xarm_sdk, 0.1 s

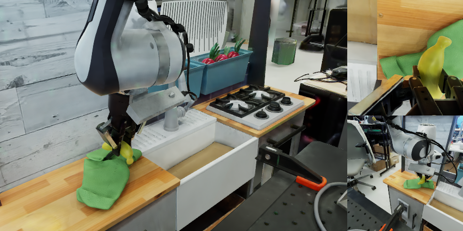R 687 -56 73, 20 2 -98, -11 99 0, 25. Camera 150 290 459, 65 -62 -43, -69 -72 0
arm.set_servo_cartesian([687.0, -56.4, 72.5, -180.0, 11.6, -173.8])
arm.set_gripper_position(255)

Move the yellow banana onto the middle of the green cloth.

arm.set_servo_cartesian([699.3, -31.3, 64.5, -179.1, 11.0, -175.6])
arm.set_gripper_position(1)
